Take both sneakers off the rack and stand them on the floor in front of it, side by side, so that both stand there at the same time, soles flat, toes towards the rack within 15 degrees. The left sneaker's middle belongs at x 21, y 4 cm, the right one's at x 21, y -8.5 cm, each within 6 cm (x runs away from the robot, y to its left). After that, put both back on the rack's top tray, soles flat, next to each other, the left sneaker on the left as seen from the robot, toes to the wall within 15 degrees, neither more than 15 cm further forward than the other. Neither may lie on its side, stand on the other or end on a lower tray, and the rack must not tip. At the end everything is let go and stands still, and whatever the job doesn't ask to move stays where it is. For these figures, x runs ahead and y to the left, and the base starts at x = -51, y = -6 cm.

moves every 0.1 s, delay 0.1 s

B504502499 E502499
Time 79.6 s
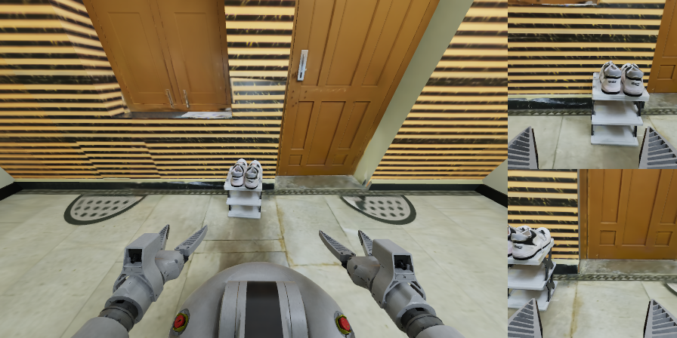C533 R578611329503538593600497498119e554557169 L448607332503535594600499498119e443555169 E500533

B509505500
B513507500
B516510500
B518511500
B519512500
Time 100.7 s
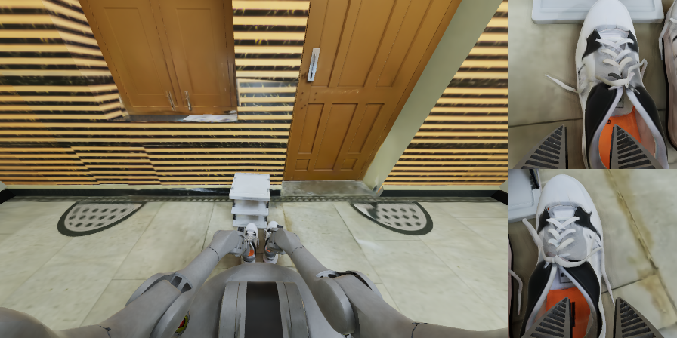C533 R531729368512592537595500470049e535597271 L480729364504593537600499491050e438600276 E500533

R500503505 L501503505
R499499505501500500460 L501499506501501500460
R499498505501500500460 L501498506501501500460
R500498505501500500470 L500497505501500501470
R500498504501500500482 L499498504501500501481
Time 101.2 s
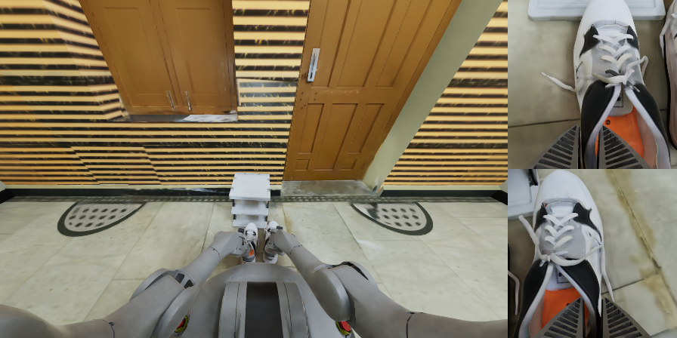C533 R531730368512592537595500469019e534595274 L480730365504593537600499491020e439599277 E500533

R500498504501500500482 L500498504501500500481
R500498504501500500482 L500498504501500500481
R500498504 L500498504
R500498504 L500498504
R500498504 L500498504
R500498504 L501498503
R500498504 L501499502
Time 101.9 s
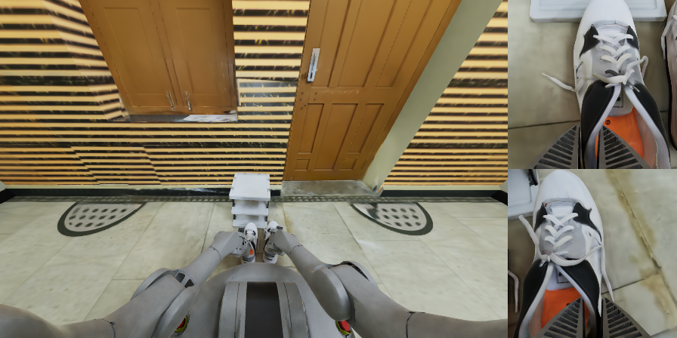C533 R531730368512592537595500469019e534595274 L480730365504592538600500491020e439599277 E500533

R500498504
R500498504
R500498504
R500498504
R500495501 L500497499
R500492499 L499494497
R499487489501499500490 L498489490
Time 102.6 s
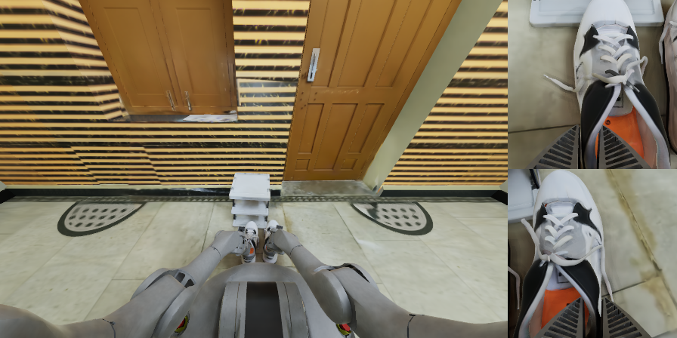C533 R531728369512592538595500470019e534598269 L480727367504592539600500491020e438600275 E500533

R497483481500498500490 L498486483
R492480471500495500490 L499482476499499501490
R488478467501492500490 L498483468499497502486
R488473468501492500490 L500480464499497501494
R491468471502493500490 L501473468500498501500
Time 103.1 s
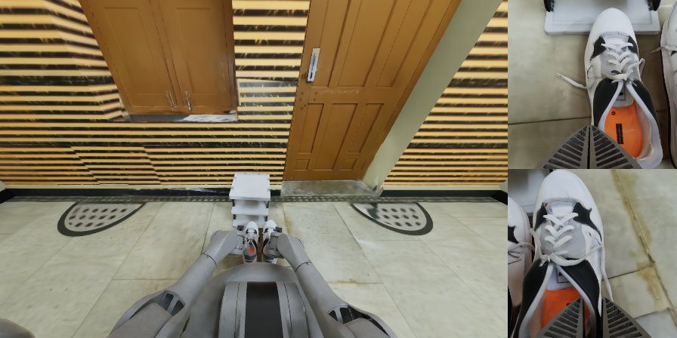C533 R527718359509591540597500478019e536605253 L479717361501591541600502494000e435604265 E500533

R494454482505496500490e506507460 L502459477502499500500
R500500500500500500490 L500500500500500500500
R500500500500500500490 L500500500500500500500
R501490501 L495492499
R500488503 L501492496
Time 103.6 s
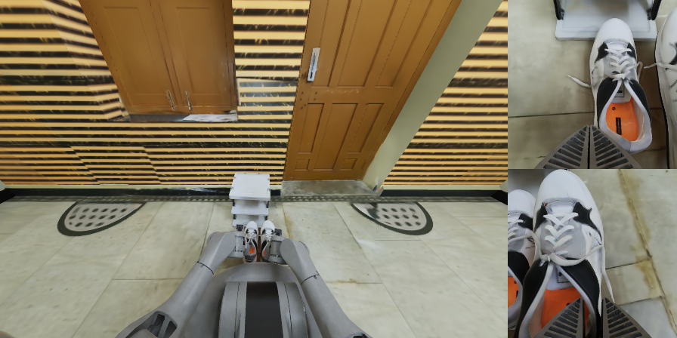C533 R525709353507590543598501483019e538607242 L478707358499590544600503496000e434607256 E500533

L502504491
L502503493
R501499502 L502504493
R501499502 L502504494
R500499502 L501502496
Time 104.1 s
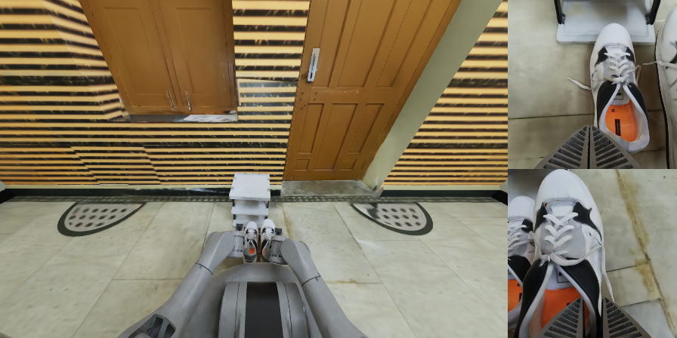C533 R525708353507590543598501483019e538607241 L478706358499590544600503496000e434607255 E500533

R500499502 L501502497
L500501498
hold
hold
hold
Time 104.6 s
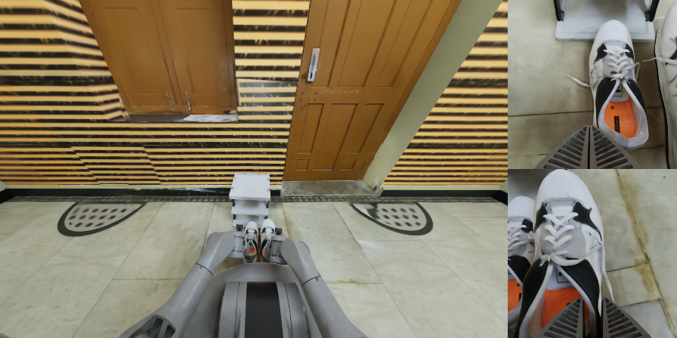C533 R525708353507590543598501483019e538607241 L478707357499590543600503496000e434607256 E500533

hold
L501503503499500500524
L503505506499501499524
L506508514498502499540
L507512520497502498526
L507514525497501498516
L507515525498501499506
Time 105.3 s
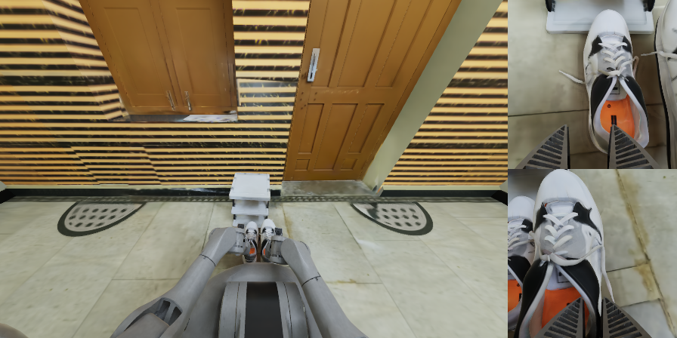C533 R525708353507590543598501483019e538607241 L481714360502593537600500494048e436604265 E500533

L506519521
L502522519
L500524513
L499522511
L499517508
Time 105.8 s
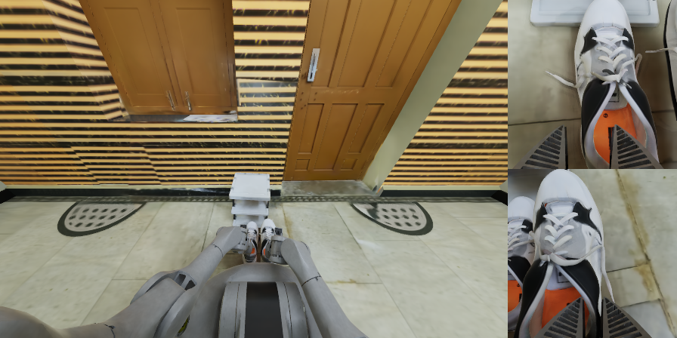C533 R525708353507590543598501483019e538607241 L483727365503593536600500493050e440599277 E500533

L499512507
L499506506
L499503504
L499501503501501500460
L498500502500501500460
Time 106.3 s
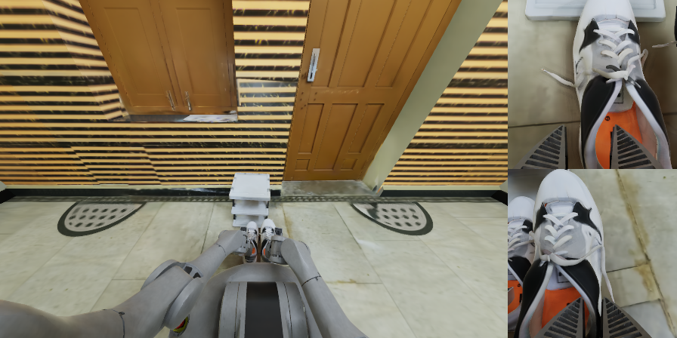C533 R525708353507590543598501483019e538607241 L483731366503593537600499493032e443597281 E500533

L497499502500501501470
L498499502501500501480
L498499502501500501480
L498499502501500501480
L499499503
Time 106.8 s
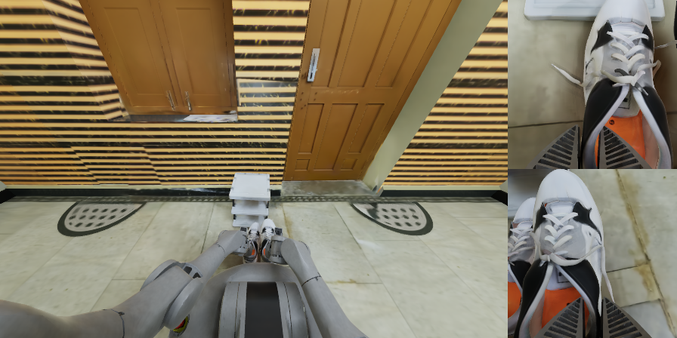C533 R525708353507590543598501483019e538607241 L483731366503593537600500493021e443597281 E500533

L500499502
L500499502
hold
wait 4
L499496500500499500490
L499493498500498500490
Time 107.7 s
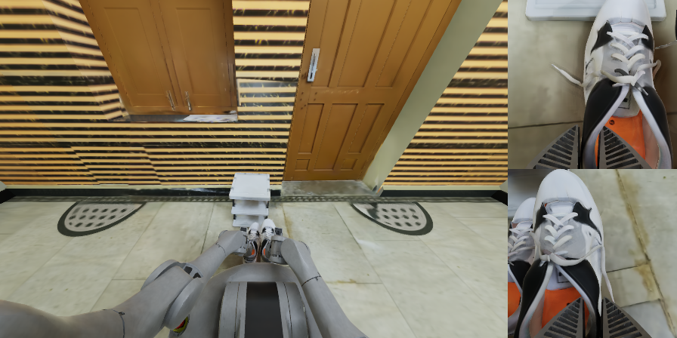C533 R525708353507590543598501483019e538607241 L482730367502593538600501493021e443598279 E500533

L498488490499495500490
L498483483499492500490
L500479476500493501490
L501477470499494502490
R500493499 L504470470500495501490
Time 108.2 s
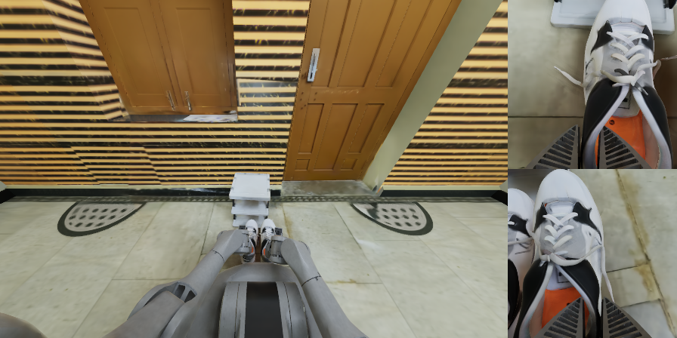C533 R525708353507590543598501483019e538607240 L479719361494592538600504505021e441604267 E500533

R501486498501500500490 L505464475501496501490
R502475495502500501490 L505454483503498500490
R503468492503500501490 L505447490505500499490
R503458492506500500490e493498473 L504441495509500499490e513507460
R502451493508500500490e493497468 L503439495511500499490e515506458
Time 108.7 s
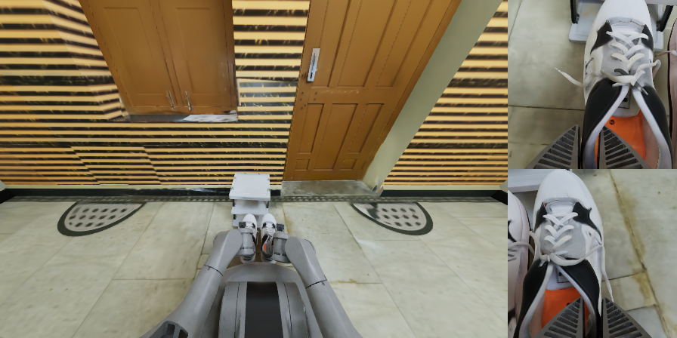C533 R525695353506587548598503483019e538607235 L479697356491589545599505509021e442609250 E500533

R500444494512500500490 L505437494513500499490
R501439495515500500490 L504437495515501499490
R503443504515500500490 L499442505515500500490
R505448513514500499490e502497480 L496447514514499500490e502500483
R502456530512500499490e494499503 L498456532512500500490e509500503
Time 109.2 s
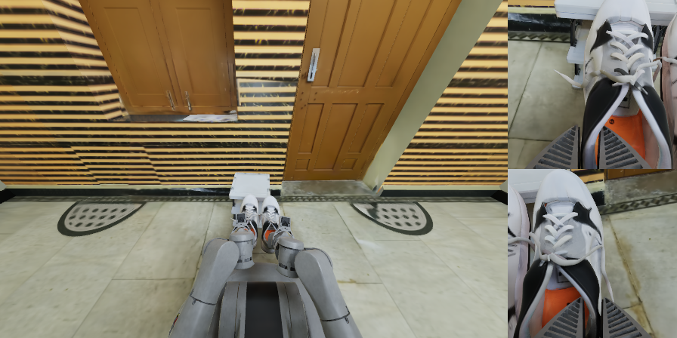C533 R526666355506574567598507484019e539606221 L480666357492575565600502509021e444610236 E500533

R498464542509500500490 L504464543509500499490
R499469554505500500490 L503469554504500499490
R501472559501500500490 L500470560
R499475560496500500490 L504472562497501499490
R497476560492500500490 L507474562493501499490
